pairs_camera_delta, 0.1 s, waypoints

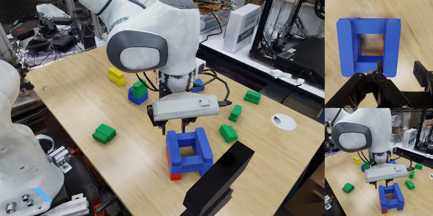R 31 60 610, 1 72 69, -99 10 -9, 51. Camera 624, 0 -74 -68

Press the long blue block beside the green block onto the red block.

position x=+2 y=+1 z=-1 rotation rx=-1.1 ry=-0.1 rz=+0.9 grip=+1
